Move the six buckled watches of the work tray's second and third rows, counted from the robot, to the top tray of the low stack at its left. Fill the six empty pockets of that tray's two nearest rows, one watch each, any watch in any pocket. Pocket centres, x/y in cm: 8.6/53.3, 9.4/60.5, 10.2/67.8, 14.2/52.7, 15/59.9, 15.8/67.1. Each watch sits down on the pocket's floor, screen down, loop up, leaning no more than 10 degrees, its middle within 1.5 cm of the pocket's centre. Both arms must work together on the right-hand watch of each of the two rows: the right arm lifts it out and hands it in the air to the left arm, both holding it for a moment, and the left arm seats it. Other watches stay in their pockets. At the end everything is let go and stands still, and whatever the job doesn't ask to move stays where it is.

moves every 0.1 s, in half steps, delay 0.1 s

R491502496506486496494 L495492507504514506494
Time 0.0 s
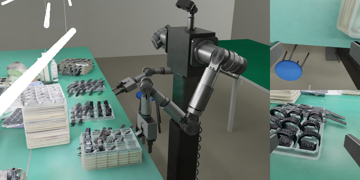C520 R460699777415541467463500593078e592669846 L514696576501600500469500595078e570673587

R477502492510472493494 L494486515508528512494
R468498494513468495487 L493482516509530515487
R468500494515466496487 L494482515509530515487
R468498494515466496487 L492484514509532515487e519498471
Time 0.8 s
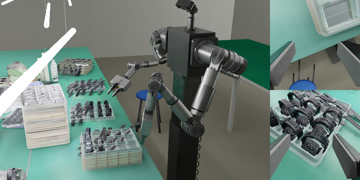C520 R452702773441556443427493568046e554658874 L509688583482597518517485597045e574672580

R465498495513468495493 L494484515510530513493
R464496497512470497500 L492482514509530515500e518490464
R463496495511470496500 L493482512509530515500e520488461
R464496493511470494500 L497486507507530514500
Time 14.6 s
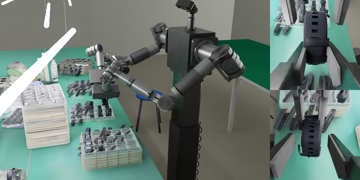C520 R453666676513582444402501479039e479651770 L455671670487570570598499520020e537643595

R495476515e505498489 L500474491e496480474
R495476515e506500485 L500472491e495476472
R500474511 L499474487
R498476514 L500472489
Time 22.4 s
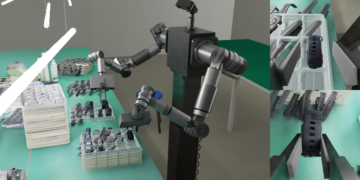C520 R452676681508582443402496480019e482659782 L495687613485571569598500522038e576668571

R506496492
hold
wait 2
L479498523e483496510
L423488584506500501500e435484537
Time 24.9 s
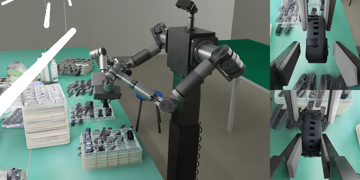C520 R454672676508582443402495480019e483657773 L456673670484570569598505518038e539649598

hold
hold
hold
L500500500500500500494
L500500500500500500494
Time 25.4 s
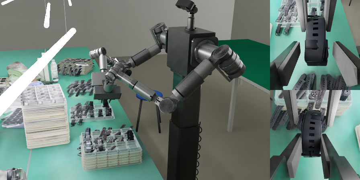C520 R454671676508582443402495480019e483657773 L456673670484570569598505518034e539649598

L500500500500500500487
L500500500500500500487e500496491
L500500500500500500487e500496491
L501502498500500500487
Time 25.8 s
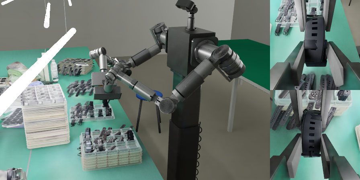C520 R454671676508582443402495480019e483657773 L456673670484570569598505518021e539649597

L499500502500500500489
L499500502500500500494
L500498500502500501494
L500500500500500500494
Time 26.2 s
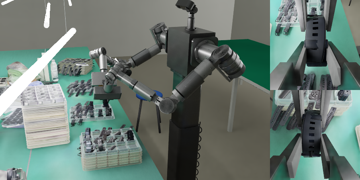C520 R454671676508582443402495480019e483657773 L456673670484570569598505518020e539649597

L500502500500500500504
hold
R500500500500498500520
R500500500500498500520
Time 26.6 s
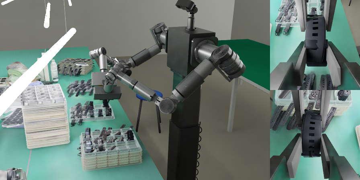C520 R454672676508582443402496480031e483656773 L456674670483570569598505518020e539648597

R499490506500500500507 L502488496
R499480513 L501478492e494482478
R498476514e503496488 L500474491e492476473
R495476515e506498487 L499474487
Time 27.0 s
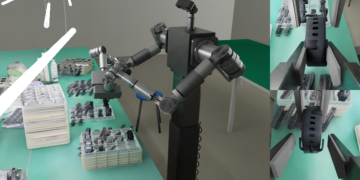C520 R453667679507582443402495480039e482656772 L456670669484570569598505518020e539646594

R501476512 L500472489
R498478514 L501472492
R499488508 L500484496
R499494502 L499496497
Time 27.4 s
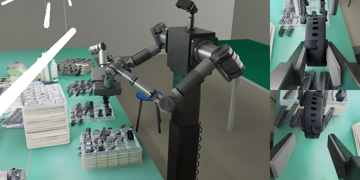C520 R454664680508582443402495480039e482655772 L457666668484570569598505518020e538644592

hold
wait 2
L507506479501498498500e509508489
L527520424506496496500e536530459
L554540353510494493500e574556426
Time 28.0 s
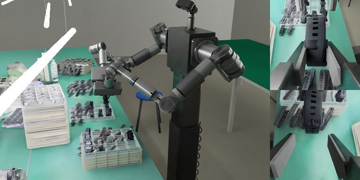C520 R454664680508582443402495480039e482655772 L461667657484569571598503520020e546649585

L585554299509490495500e609568402
L615554271505488498500e638568391
L636550267498488499500e652554394
L639536295491492500500e645532409
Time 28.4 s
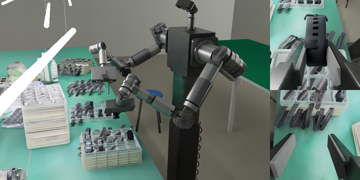C520 R454664680508582443402495480039e482655772 L481675618481566572597502525020e565658569

L619524340488494501500e618514430
L580512404490496502500e578506458
L535506461e534502482
L509502491
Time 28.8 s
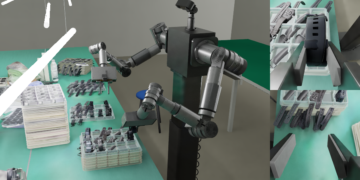C520 R454664680508582443402495480039e482655772 L499678595478571567596505527020e583661558

hold
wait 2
R489520519499502497500e504514519
R466572568493506490500e516550573
R442634636490514487500e538586637
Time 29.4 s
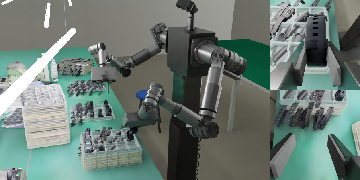C520 R449673689509579439402498482039e486662785 L499678596478571567596505527020e584661558

R436674695493522486500e566596682
R450674721496522489500e583580692
R471650713501520494500e585554673
R489598648503514497500e562528617
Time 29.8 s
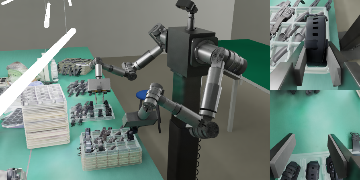C520 R440701726505576435400502494039e495673809 L499678596478571567596505527020e584661558

R500544568503508499500e530510551
R502510516
hold
hold
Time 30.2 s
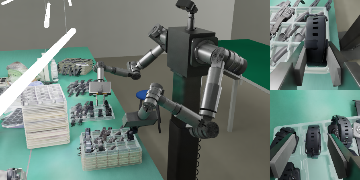C520 R440706734503576436400502497039e501676820 L499678596478571567596505527020e584662558

hold
R499506502 L499510502
R501512503 L499520502
R502516501503498499500 L502526501
R502516501 L502526501
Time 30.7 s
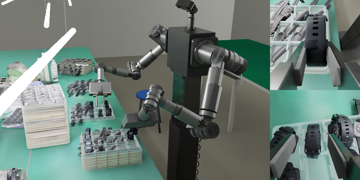C520 R440708734504577436400503497039e502676820 L499681596478570567596505527020e585662559

R500514500 L502526501
R500514500 L502524501
R502514501 L502524501
R502514501 L500524500
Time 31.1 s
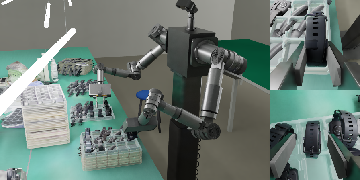C520 R440711734504577436400503497039e502677820 L499687596478571567596505527020e586664560

R502514501 L500526500
R500514500 L500526500
R500516500 L501526503
R502516501 L501524503
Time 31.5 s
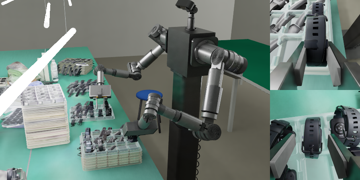C520 R439714734504577436400503497039e503677820 L499692596478571567596505527020e588666561

R502516501 L502524501
R502518501 L500526500
R503512499500500500494 L500522500
R502508501500500500494 L502518501
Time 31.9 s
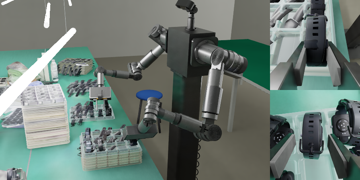C520 R440716734504577436400502497035e504678820 L499697596478570567596505527020e589667562

R500504500500500500487 L502514501
R500502500500500500487 L500510500
R500502500500500500487 L500504500501502498519
R500500500500500500487 L500502500501502498519
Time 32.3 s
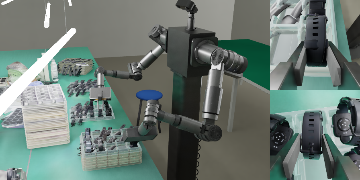C520 R440717734504577436400502497020e504678820 L499699595479571567596504526032e589668563

R500494500500500500489 L498500499500500500506
R500488500500500500489
R500480500500500500490 L500488500
R500474500500500500494 L500476500
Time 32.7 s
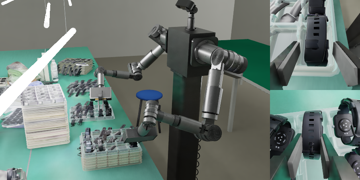C520 R440715734504577436400503497018e504677820 L499698596479570568596504526039e588667562

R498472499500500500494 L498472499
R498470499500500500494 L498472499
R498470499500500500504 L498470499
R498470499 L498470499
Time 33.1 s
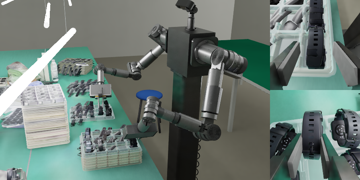C520 R440709734505577436400503497018e502676820 L499693596479570568597504526039e587666561

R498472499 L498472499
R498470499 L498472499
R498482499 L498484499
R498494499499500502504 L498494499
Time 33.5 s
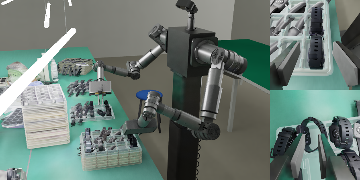C520 R440704734504577436400503497013e500675820 L499688596479570568597504526039e586664560

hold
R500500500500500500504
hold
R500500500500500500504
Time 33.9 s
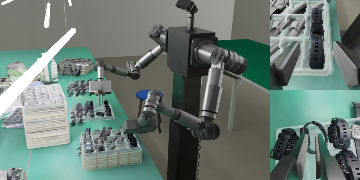C520 R440704733504577436400503497006e500675820 L499688596479570568597504526039e586664560

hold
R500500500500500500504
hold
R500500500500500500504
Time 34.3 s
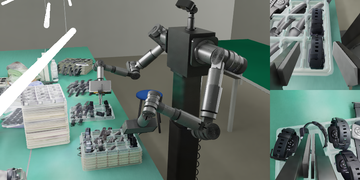C520 R440704733504577436400503497001e500675820 L499688596479570568596504526039e586664560

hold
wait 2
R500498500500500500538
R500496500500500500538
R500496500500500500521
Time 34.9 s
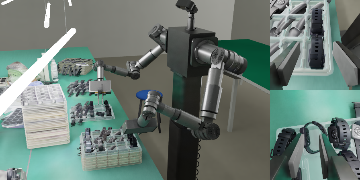C520 R440704734504577436400503497038e500675820 L499688596479570568596504526039e586664560

R500494500
R500494500
R498494499
hold
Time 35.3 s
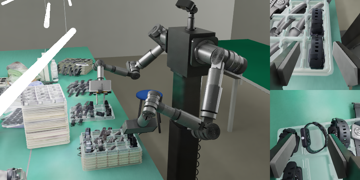C520 R440703734504577436400503497038e500675820 L499688596479570568596504526039e586664560

hold
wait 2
R504508502503498503494
R508514501506494507494
R508514501506494507487
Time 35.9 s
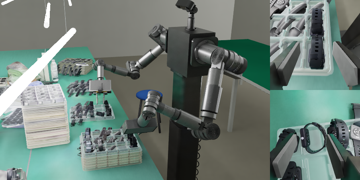C520 R441704734504578438400501495034e500675820 L499688596479570568596504526039e586664560

R507514503504496506488
R507512503504496506495
R507512503505494504500
R505510502505496504500
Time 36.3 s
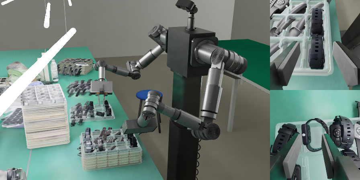C520 R442706734502580440400496491024e501676821 L499688596479570568596504526039e586664560

R504510502505498504500
R504508502503496503500
R504508502503496503500
R504508502503498503500
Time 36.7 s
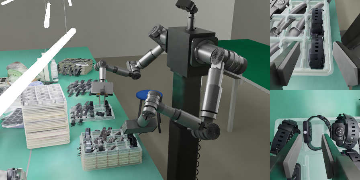C520 R443708734501582442401494489023e501676821 L499688596479570568596504526039e586664560

R504508502503498503500
R504506502
R504504502501498503500
R504506502
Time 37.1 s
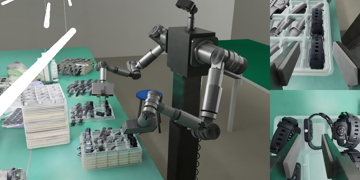C520 R443709735500582443401492488023e502676822 L499688596479570568596504526039e586664560

R502506501501498503500
R502506501503498503500
R504504502
R504504502502498501500
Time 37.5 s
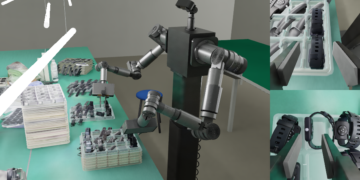C520 R444710735499583444401490486023e502676822 L499688596479570568596504526039e586664560

R502506501
R502504501501498503500
R502504501
R502506501502498501500
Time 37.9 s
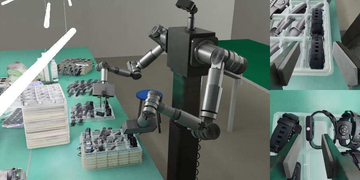C520 R444711735499583445402489485023e503677822 L499688596479570568596504526039e586664560

R502506501504498502500
hold
hold
hold
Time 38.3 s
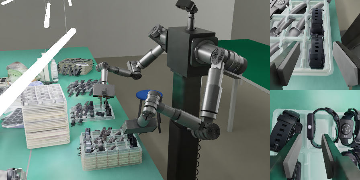C520 R444712735499584446402489484023e503677822 L499688596479570568596504526039e586664560

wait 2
R502508496
R501516492499498502500
R500518489
R500518489
R500518489
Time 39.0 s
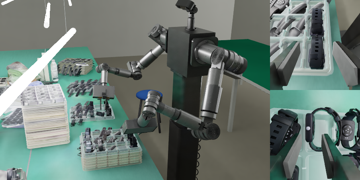C520 R444715733498584446402488484023e504677821 L499688596479570568596504526039e586664560

R503518488
R503518488
R502516490
R501512492
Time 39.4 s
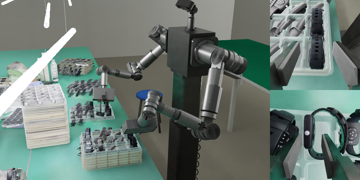C520 R444719731498584446402488484023e504678820 L499688596479570568596504526039e586664560

R501512494
R502508496500500500494
R503504497500500500494
R503502499500500500489
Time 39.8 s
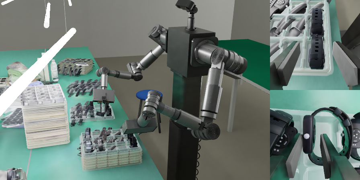C520 R444720730498584446402488484019e505678819 L499688596479570568596504526039e586664560

R503502499500500500489
R503502499500500500492
R502502501500500500494
R502500501500500500495
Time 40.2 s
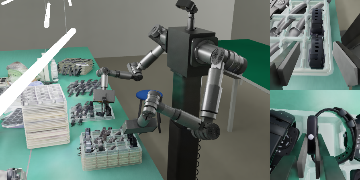C520 R445720730498584446402487483007e505679819 L499688596479570568596504526039e586664560

R502500501500500500495
R500496500500500500495
R500490500500500500495
R500482500500500500495
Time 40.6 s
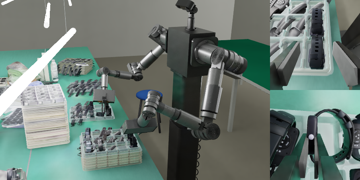C520 R445720730499584446402488483006e505679819 L499688596479570568596504526039e586664560

R500478500500500500504
R498474499
R498474499
R498476499
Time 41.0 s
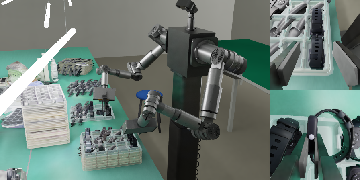C520 R445715730499584446402488483006e503678819 L499688596479570568596504526039e586664560

R497476501
R497474501
R498476499
R498476499
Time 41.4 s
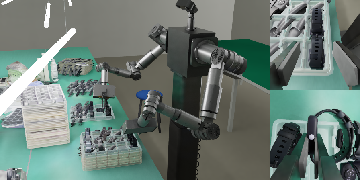C520 R445710730499584446402488483006e502677819 L499688596479570568596504526039e586664560

R498474499
R498474499
R498476499
R498486499
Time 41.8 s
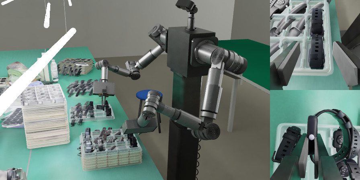C520 R445705730499584446402488483006e500676818 L499688596479570568596504526039e586664560

R498494499
hold
hold
R500502496501500503500e499500497
R500506485509498509500e493498490
